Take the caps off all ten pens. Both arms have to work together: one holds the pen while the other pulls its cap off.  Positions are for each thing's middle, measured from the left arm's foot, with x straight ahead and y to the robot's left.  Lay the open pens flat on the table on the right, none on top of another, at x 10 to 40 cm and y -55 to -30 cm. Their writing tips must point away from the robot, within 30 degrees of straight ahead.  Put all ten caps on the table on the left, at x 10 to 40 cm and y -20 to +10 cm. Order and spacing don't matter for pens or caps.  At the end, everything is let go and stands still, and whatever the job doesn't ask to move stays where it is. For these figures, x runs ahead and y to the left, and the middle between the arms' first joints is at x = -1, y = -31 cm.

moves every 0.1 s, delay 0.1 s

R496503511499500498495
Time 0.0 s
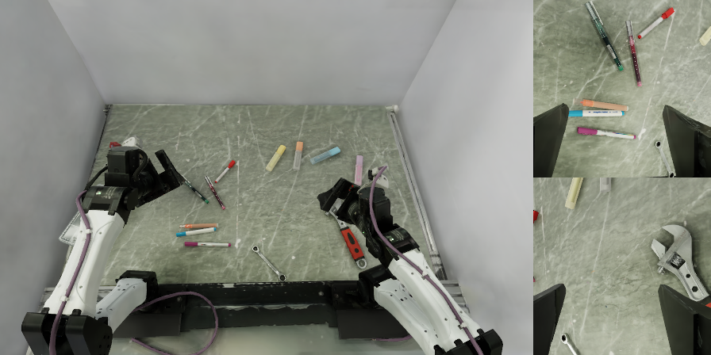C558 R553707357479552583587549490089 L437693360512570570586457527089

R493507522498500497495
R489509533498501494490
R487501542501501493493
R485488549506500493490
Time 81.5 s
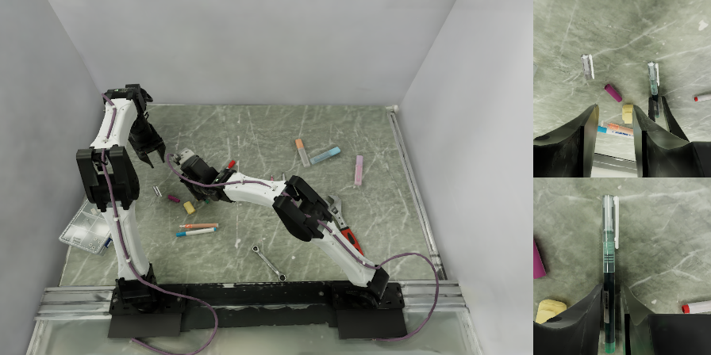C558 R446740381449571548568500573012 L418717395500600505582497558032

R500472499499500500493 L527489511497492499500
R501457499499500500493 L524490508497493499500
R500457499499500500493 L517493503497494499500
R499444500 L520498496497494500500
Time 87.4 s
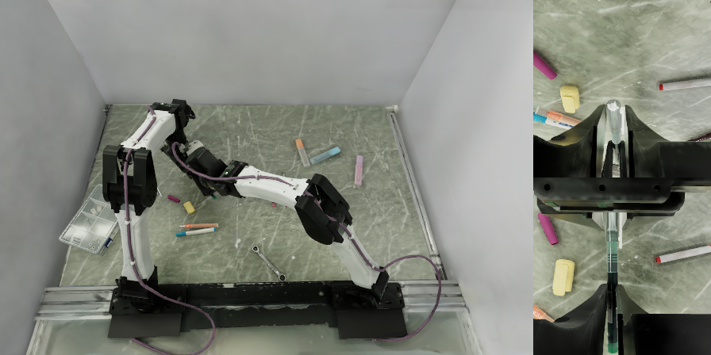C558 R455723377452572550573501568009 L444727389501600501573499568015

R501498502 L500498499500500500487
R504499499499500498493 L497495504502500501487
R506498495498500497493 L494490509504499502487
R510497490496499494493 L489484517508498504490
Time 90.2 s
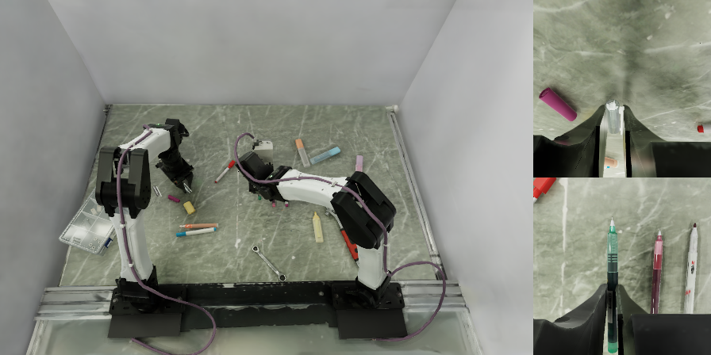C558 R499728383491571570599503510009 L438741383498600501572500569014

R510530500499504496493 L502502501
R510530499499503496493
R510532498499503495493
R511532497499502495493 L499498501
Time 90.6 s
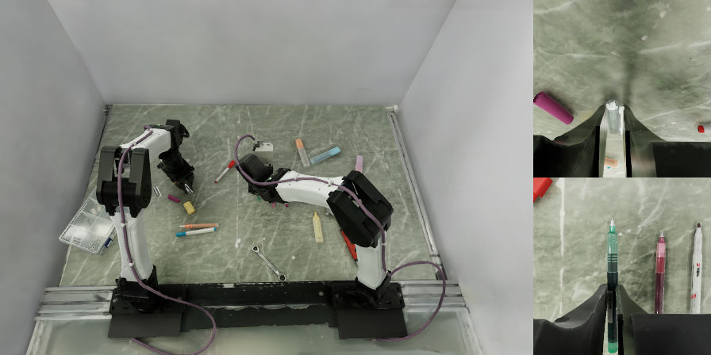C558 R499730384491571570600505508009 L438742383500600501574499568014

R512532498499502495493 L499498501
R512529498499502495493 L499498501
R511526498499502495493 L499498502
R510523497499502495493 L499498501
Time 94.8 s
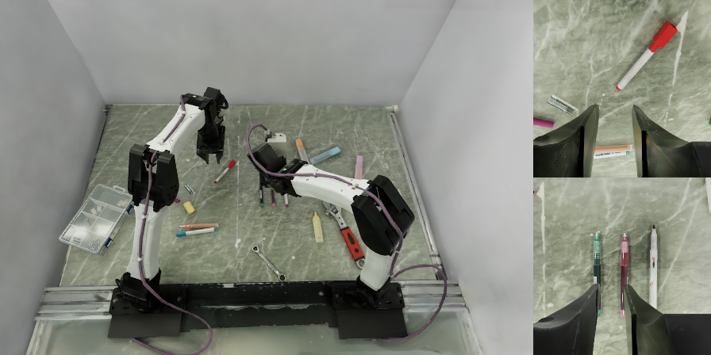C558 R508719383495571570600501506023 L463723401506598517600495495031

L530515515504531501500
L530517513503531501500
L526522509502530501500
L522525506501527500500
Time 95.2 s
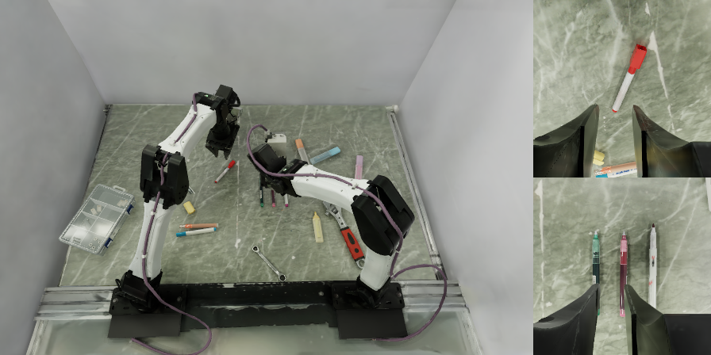C558 R509719383495572570600501506023 L470725408509597522595498469031

L517526503501524500500
L514521503501517499500
L513521502500513499500
L512523499499510499500
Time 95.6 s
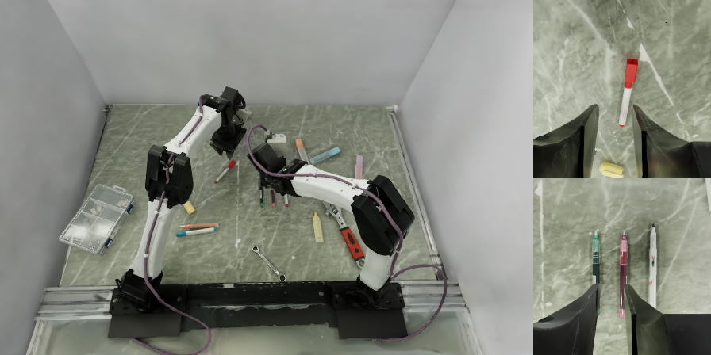C558 R509719383495572570600501506023 L472727410511597523588501452031

L512526497498509499500
L513528496498508498500
L513528496497507498500
L513528497498507498500
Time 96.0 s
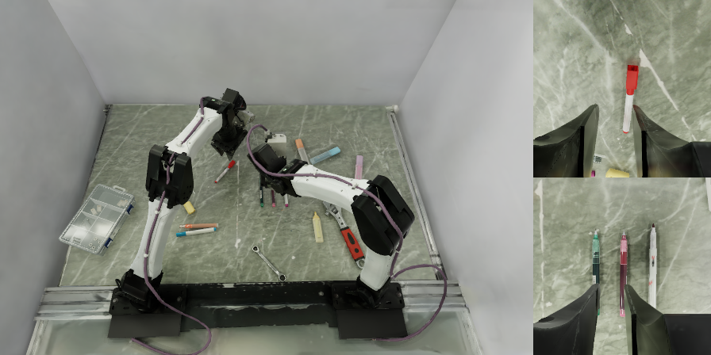C558 R509719383495572570600501506023 L472730410512597523585502448031

L512523497498506498500
L512521496498506498500
L511519495497505499500
L511518494497504499500
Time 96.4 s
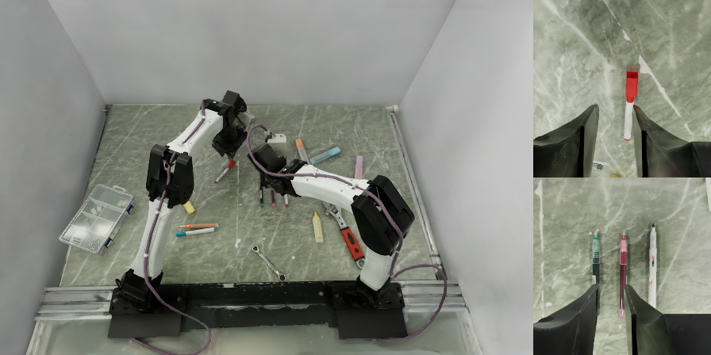C558 R509719383495572569600501506023 L473732411513596524584502446031

L511518493497504499500
L510517494497504499500
L509515494497503499500
L506512496497502499500
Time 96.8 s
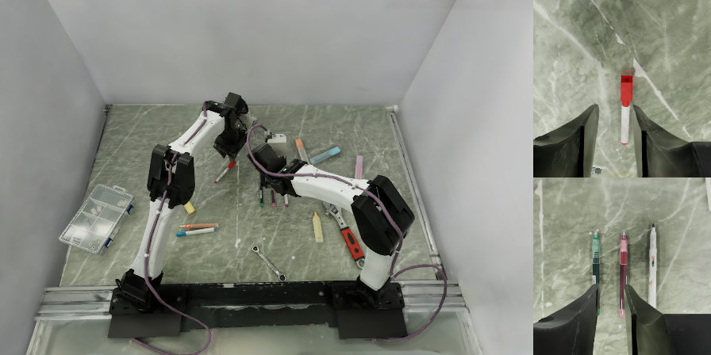C558 R509719383495572569600501506023 L474733410514596523583501445031

L502506498
hold
L499497501
L498496501
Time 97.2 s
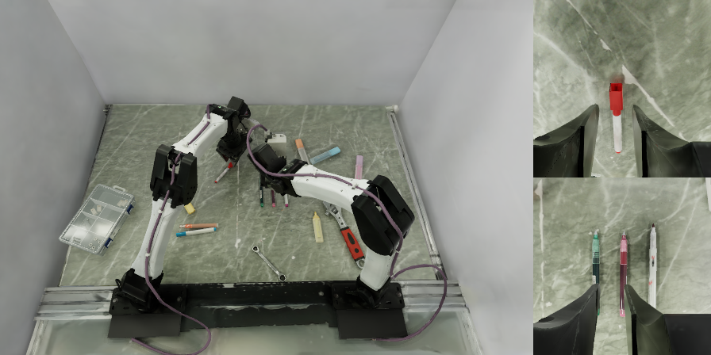C558 R509719383495572569600501506023 L476737409515597519582499443031

L498496501
L498496501
L499497501
L500497501
L500497500
L500497500
L500497500
L500505501501500499500
L501512502502499499500
L501514502
L502509504
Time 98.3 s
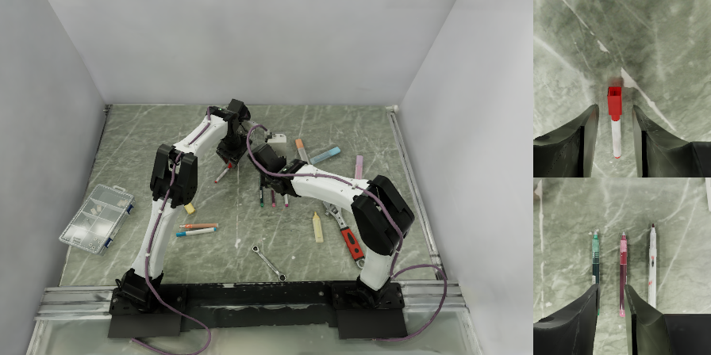C558 R509719383495572570600500506023 L476740408514597518582499443031

L503501507504499498500
L503501507503499498500
L503501507503499499500
L503501506503499499500
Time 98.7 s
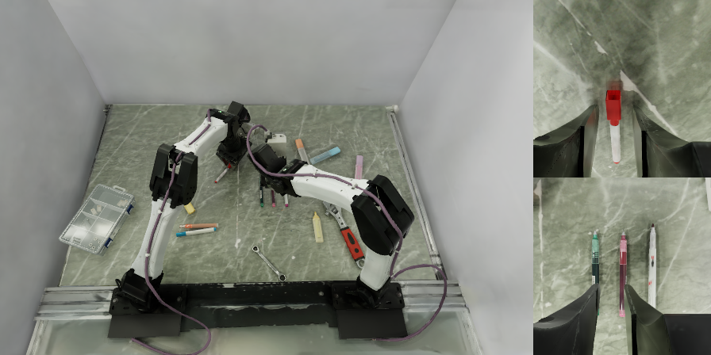C558 R509719383495572569600500506023 L476741408515597519582499443031

L502501504
L501501502
R496497492501502502500
R492495485502503505500
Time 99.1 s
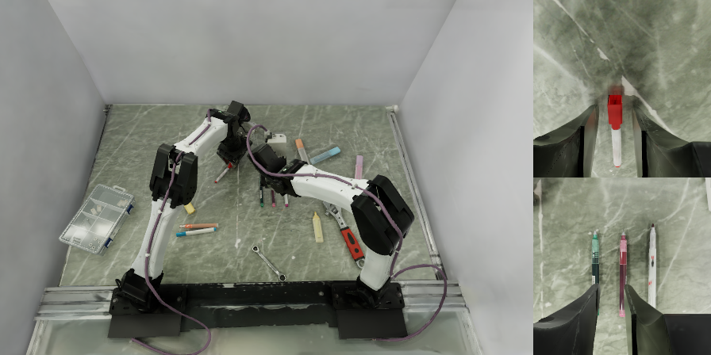C558 R509719383495572570600500506023 L476741409515597521582499443031

R488491474504506509506 L500501501500499500468
R483485466505507514506 L500501502500499500468
R479476466507508517508 L500487501500500500478
R479468471509509520500 L499472499500500500490
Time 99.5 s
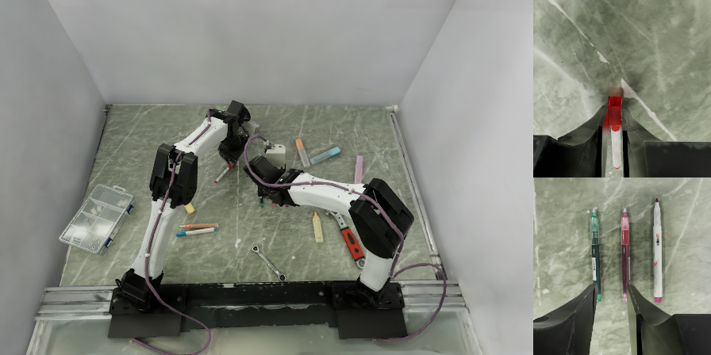C558 R507723375497572569600502503029 L477741410516596521582499443011

R483469480509509518500 L499464499499500500490
R485473477508510518500 L499453499500500500490
R483475473508511518500 L499447498
R479479470508511520500 L502457483496497499490
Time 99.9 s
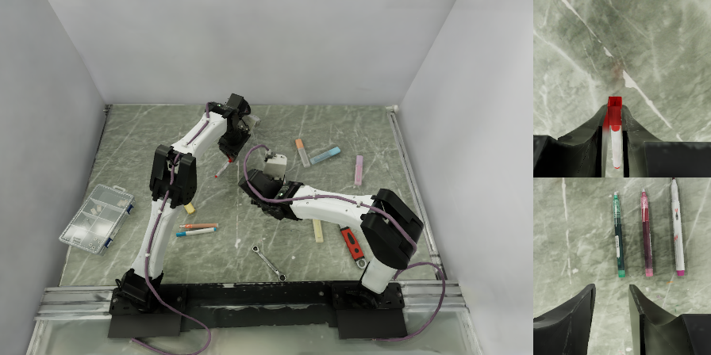C558 R502719367492568573599514497032 L477733412517596524582499443011

R477483470508511521500 L506469469494494497490
R481494484507510518500 L509487456490489493490
R484501497506510515500 L515487451490486488490
R489499505505508511500 L524480459495483483490
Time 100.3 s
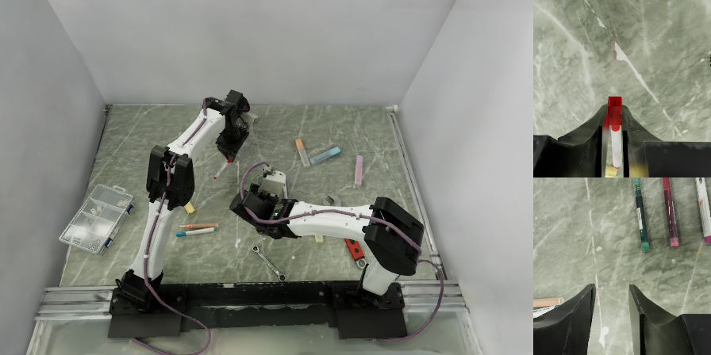C558 R496718358489562577596528492032 L477729404516597518586495449011

R492498506504505508500 L529476467498481480490
R495497503502503505500 L531479470499480479490
R496495501502502504500 L531483471498480479490
R497495501501501503500 L525486481499485484490
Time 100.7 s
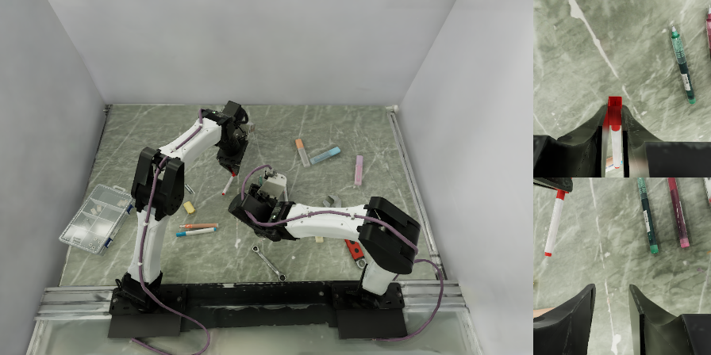C558 R495719359489560579593534488032 L481727391526595516592481466011

R497495501 L524485484499487485490
R497496500 L522485488500489486490
R498496500 L519487484499489487490
R498496500 L517485486499491488490
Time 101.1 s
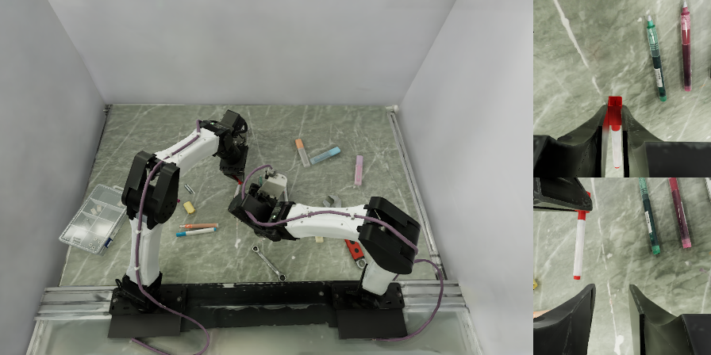C558 R494719359489559580593535487032 L486727385533593518593470479011

R498497500 L517484490500493489490
R498497500 L516484492501495491490
R498497500 L514486492501496492490
R498497500 L513487491500497493490
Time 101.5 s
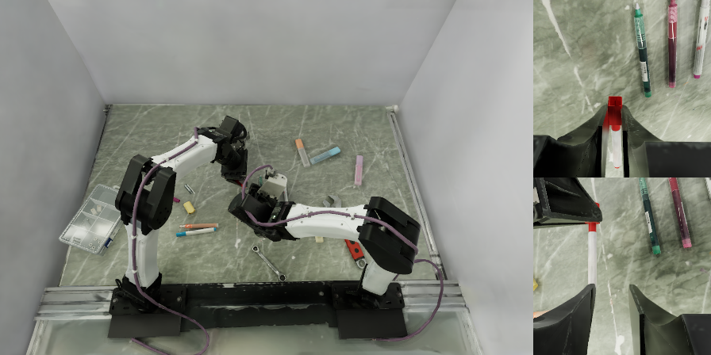C558 R494719359489559580593535487032 L488727382538591519592464487011

R499497500 L512487491500497493490
R499497500 L511487491500497494490
R499497500 L510487492501498494490
R499497500 L509486495501500495490
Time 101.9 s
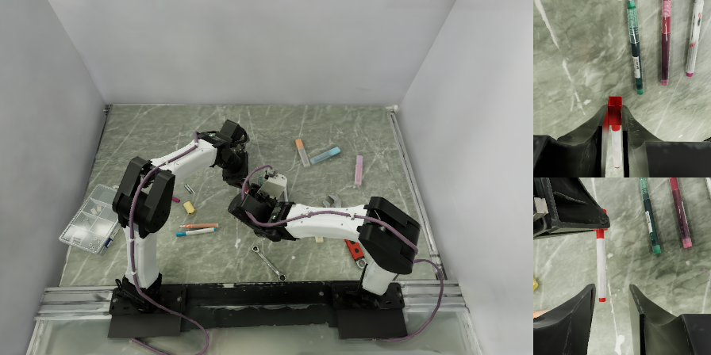C558 R494719359488559580593535487032 L490727379540589520592461491011

R499497500 L508486498501500496490
R499497500 L506487499501501496490
R499497500 L506487499501501497490
R499497500 L506487499502501497490
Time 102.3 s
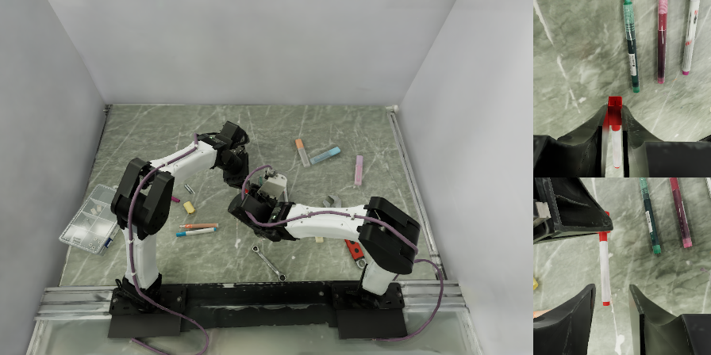C558 R494719359488559580593535487032 L491727378541589520591460493011

R499497500 L505488500502501497490
R499497501 L504490500
R499498501 L502494500
R500498500
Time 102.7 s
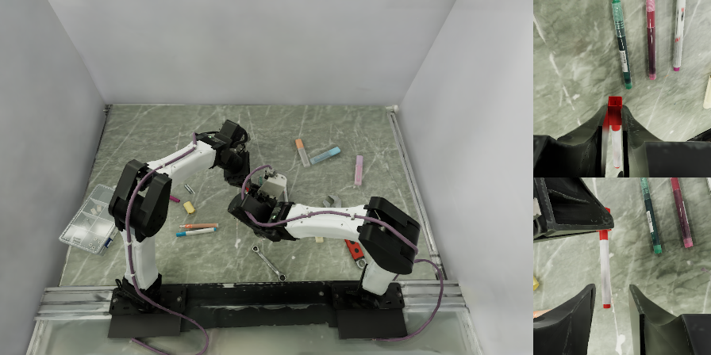C558 R494719359488559580593536488032 L492724378544587522590457491011

hold
hold
hold
hold
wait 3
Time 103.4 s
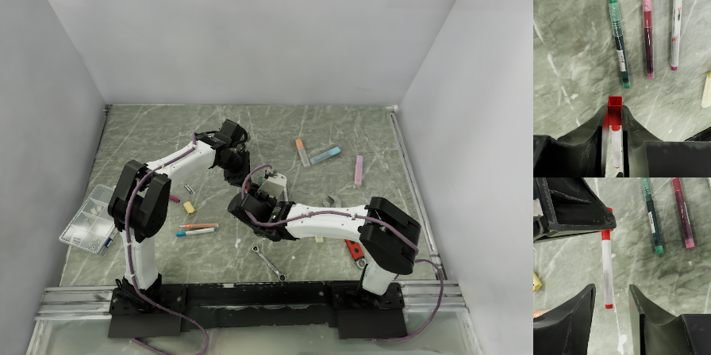C558 R494718359488559580592536488032 L492723378544587522590457491011

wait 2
R494511502502500505500
R488521503505499510500
R488523503505499510500
R491524502503499506500
R493517502501499503500
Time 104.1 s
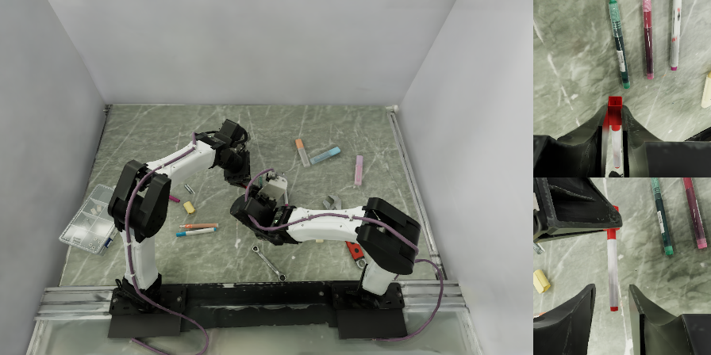C558 R492719359484555582590543489032 L492723378544587522590457491011

R495514502
R499515500
R501517499
R502518499499500497500
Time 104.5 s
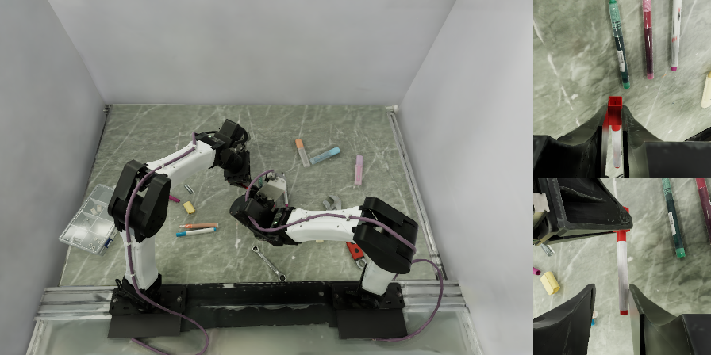C558 R490719360481553583588547490032 L492723378544587522590457491011

R503518499499500497500
R503518499499500497493
R504513499499500497493
R502506500499500499470
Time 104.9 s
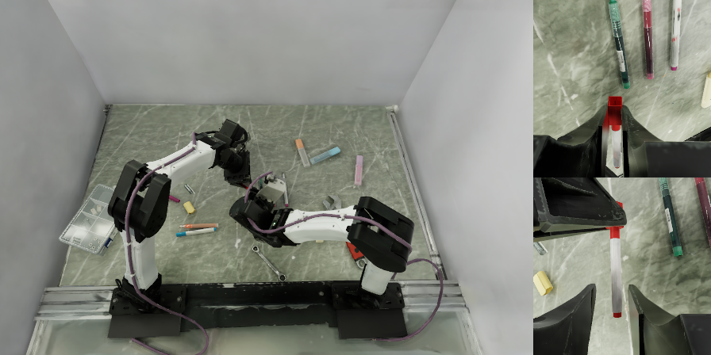C558 R490723360482554582588546490029 L492723378544587522590457491011

R500500501500500500474
R500499501500500500484
R501500500500500499493
R500500497499498499493 L500497506502499500490
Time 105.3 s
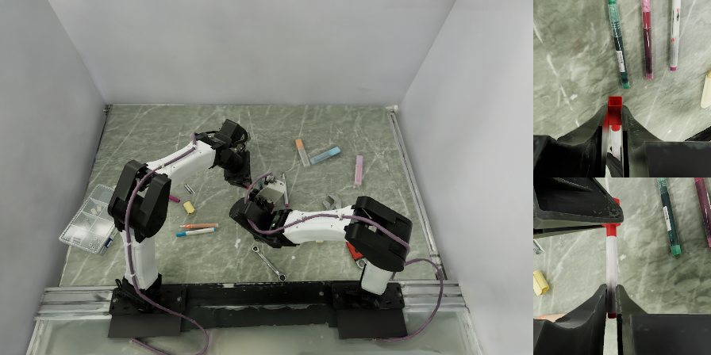C558 R490724360482554582588545490008 L493723378544587522590457491011

R498500493498497499493 L501493512505499499490
R496498488496495498493 L502486522509497498490
R494497483494493498493 L503479532514496497490
R492493477492490498493 L505470542518495496490
R491490471490488497493 L507461551522494495490
R490486464490489498493 L507461557522494495490
R489484458491490498493 L507464558520495495490
R504486469495494498493 L492481537512497499490
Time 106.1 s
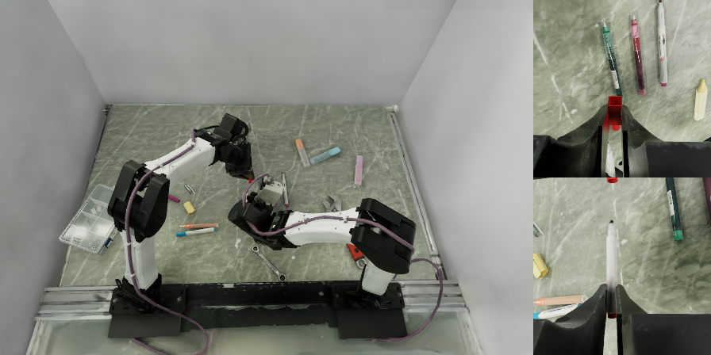C558 R489723354478559578591542494008 L494717386546582533589456488011

R518486482498497498493 L476502517504498504490
R532488490500498496493 L463517504499499510490
R541496492500498491493 L456521497496500515490
R545501493501498487493 L452521493495500518490
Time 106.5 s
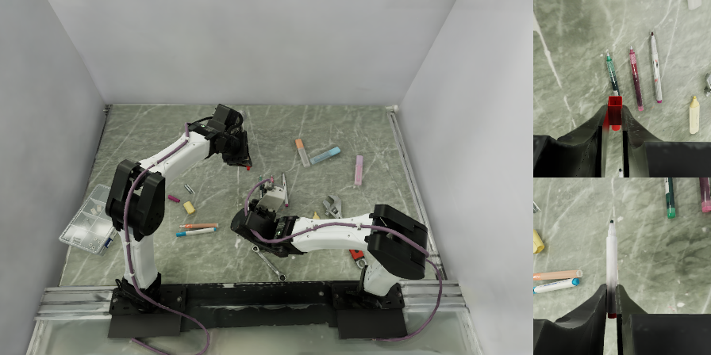C558 R493721348476561576592539497008 L490714393544580540589457487011

R546503494502497484493 L452519490495501519490
R548503495503498483493 L450519489494501519490
R549501496504498483493 L448519487493501520490
R549500498504498483493 L447518487493501520490
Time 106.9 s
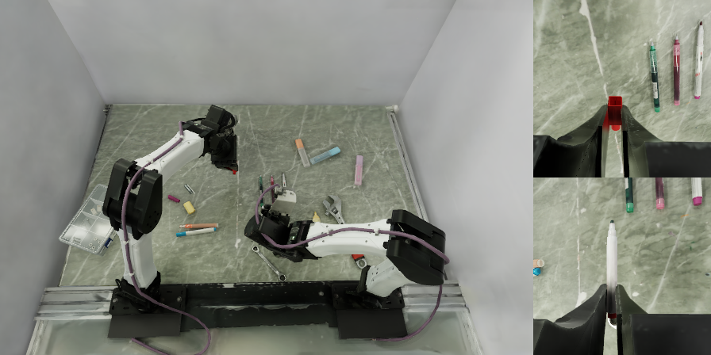C558 R504723345481563576596527501008 L479719391533587536595469489011

R550501498504498483493 L447518486493501521490
R547508499504499483493 L452524486493501521490
R542514500504499483493 L457529486492501521490
R530513501503500486493 L468525489494501516490
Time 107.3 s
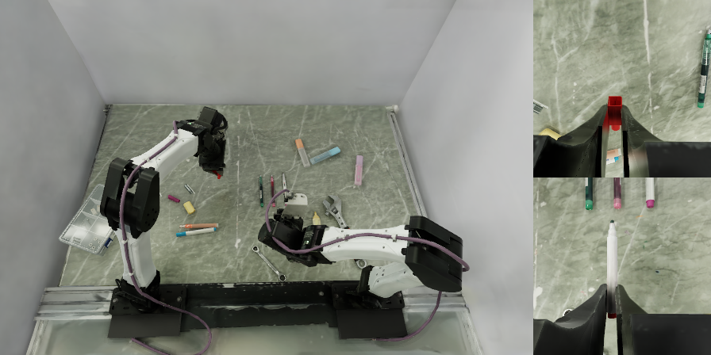C558 R515724343487562577599515505008 L468722389520592533598482490011

R519515502503500490493 L476529492494501513490
R509514504503500494493 L482532493494500510490
R506518504503501495493 L485533495495500509490
R505517503502501496493 L487530497496500508490
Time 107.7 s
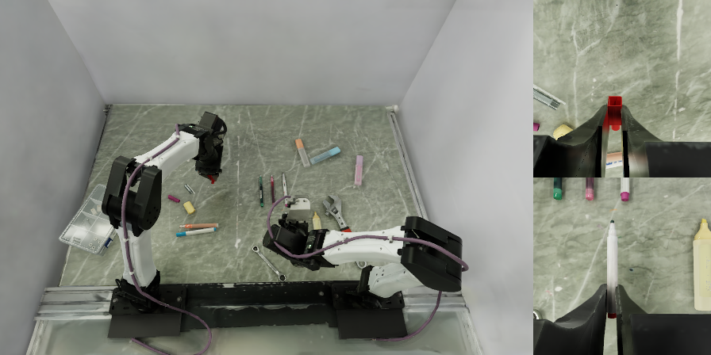C558 R522731343493562578600503507008 L463729387510595529599493489011

R501512504503501498493 L490525499498500506490
R500508505 L492521500499500505490
R500507504 L493519500499500504490
R501507504 L493520499498500504490
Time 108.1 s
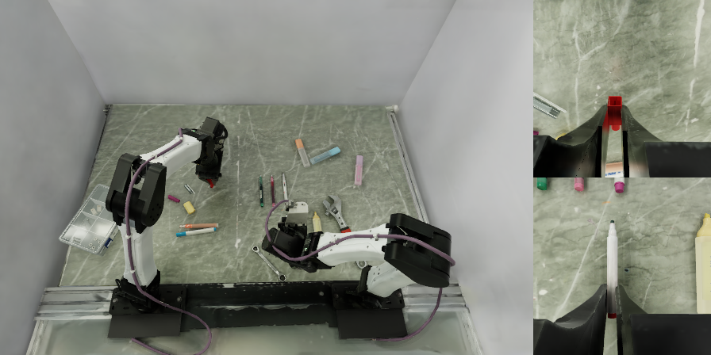C558 R523736343495562578600500506008 L461734387507596527599496490011

R502507504 L493520498498500504490
R502507503 L493520497498500504490
R502506503 L492518497498500504490
R502503503 L493514498498500503490
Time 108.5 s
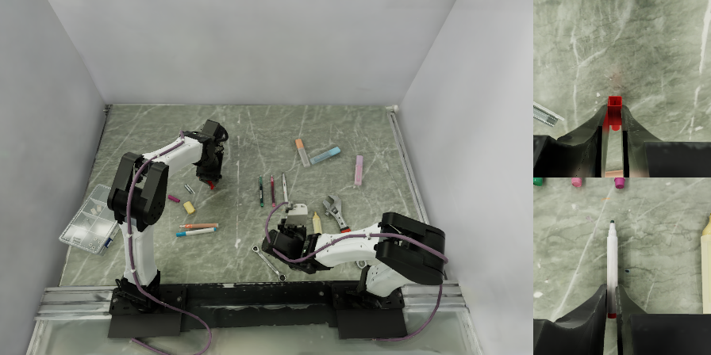C558 R523738343495562579600501506008 L461737387507596527599496490011

R502500503 L493512498498500503490
R502499503 L493511497498500503490
R503499503 L493511497498500503490
R503499502 L493511496497500504490
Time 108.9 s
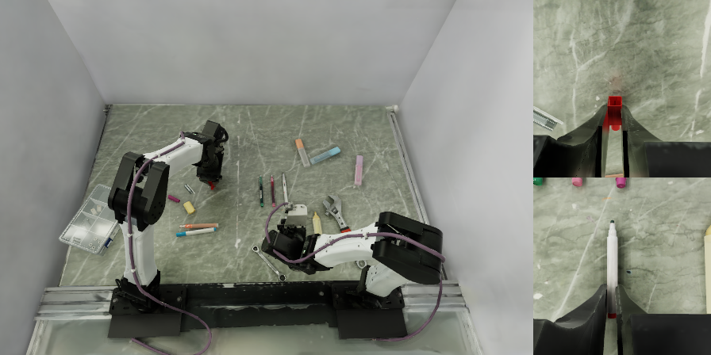C558 R523739344494561579600501506008 L461738387507596528599496490011

R503500501 L493509497498500503490
R502500500 L494506498498500503490
L496502499
L497499500
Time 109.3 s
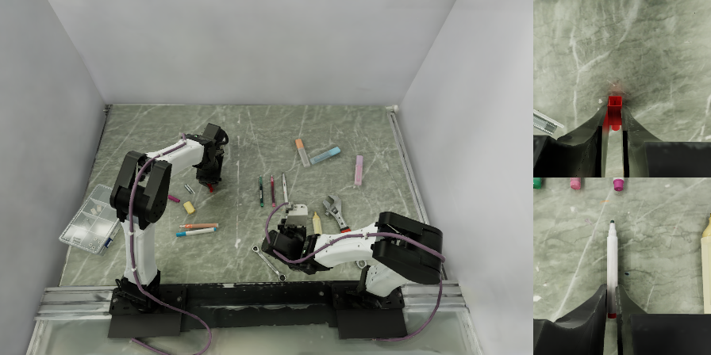C558 R523739344495560580600501506008 L460740386504596526599498490011

L498499500
hold
hold
hold
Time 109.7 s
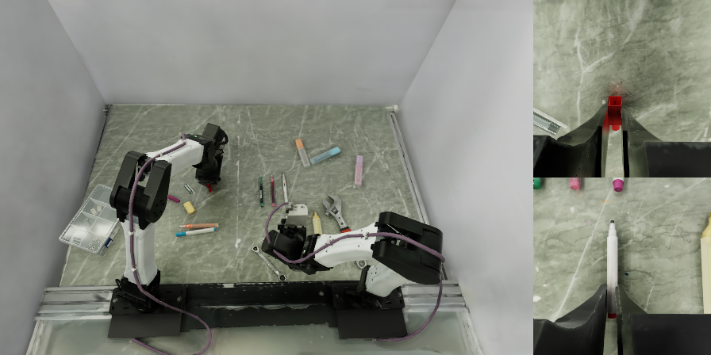C558 R523739344495560580600501506008 L460740386504596526599499490011

hold
hold
L501498501
L501498501
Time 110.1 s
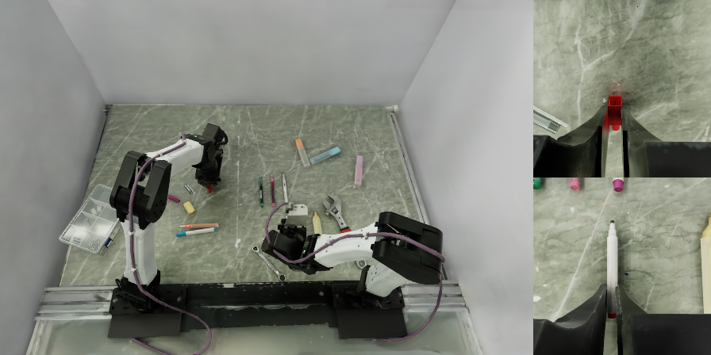C558 R523739344495560580600501506008 L459740386503597525599499490011

L501498501
L502498502
L502498502
L502498502
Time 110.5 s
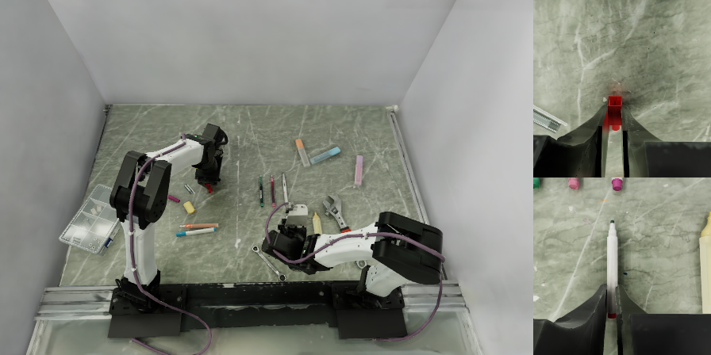C558 R523739344496560580600500506008 L459740386503597525599499490011

L502498502
L501499502
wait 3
R499500500500500500516 L501500500500500499521
R499500500500500500516 L501500500500500499521
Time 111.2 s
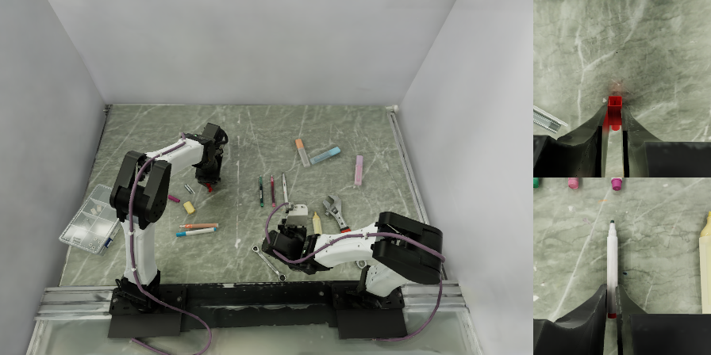C558 R523739344496560580600500506008 L459740386503597526599499490011

R500478500500500500515 L501481500500500499520
R500457501 L501463500
R498440501 L501450499
R493430502501500504500 L501444498
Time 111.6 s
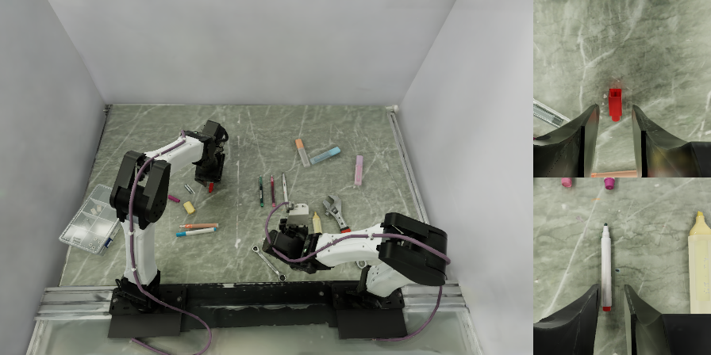C558 R524735344497561579600498506023 L460737387503597525599499490031

R498452500 L496454486500496499500
R506478498498500497500 L492467477499491498500
R508495497498500496500 L488481470497483497500
R504497498 L486490467496476497500
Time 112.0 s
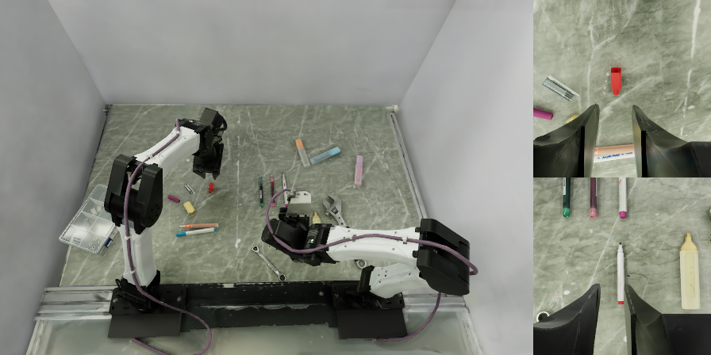C558 R523721344495560580600501506023 L460725387504596527600498492031

R499495500 L485497467495472497500
R497494500 L485499468495469497500
R496493501 L485499470496468497500
R495493501 L485498471497467497500
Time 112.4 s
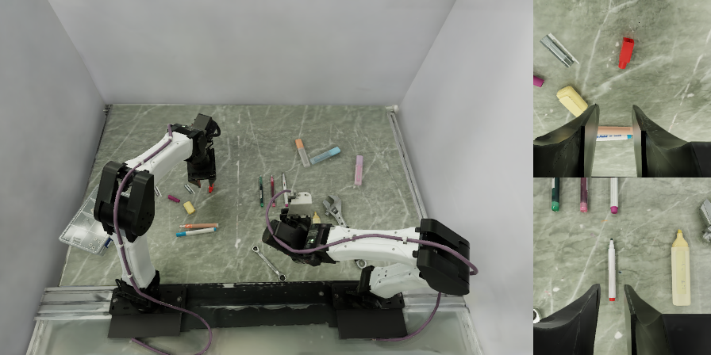C558 R524722344497561579600498506023 L457725379501597523599496512031

R495493501 L484499471497467497496
R496495501 L484499471497467497500
R498498500 L485500471497467497500
L485501471497467497500
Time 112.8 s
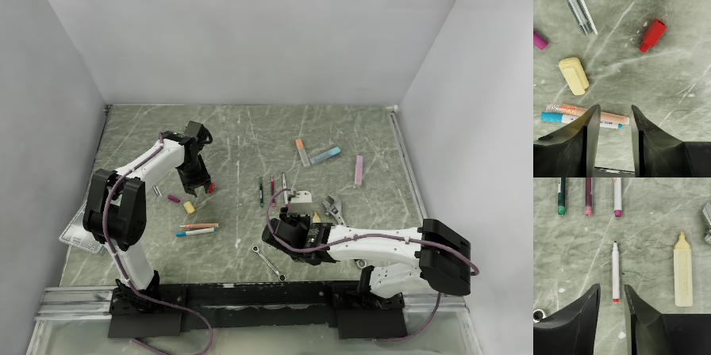C558 R523720344496560580600500506023 L453725371498598519590493543028

L485501471497467497500
L485501470496468497500
L486502470496468497500
L487503469496468497500
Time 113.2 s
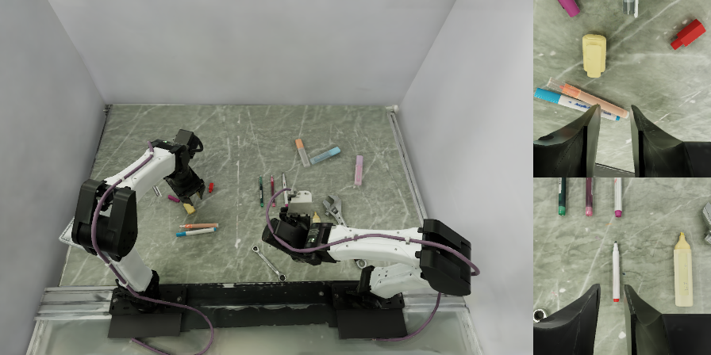C558 R523720344496560580600500506023 L449725365496599515574492567028

L487503468495468497500
L487503468495468497500
L488503469495467496495
L489505467494468496495
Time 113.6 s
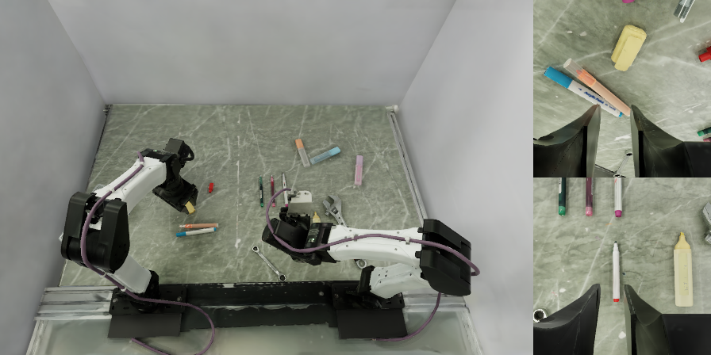C558 R523720344496560580600500506023 L445726358495599512552492585027

L489505467494468496500
L489506467494468496500
L490509468494468495500
L491512468494468495500
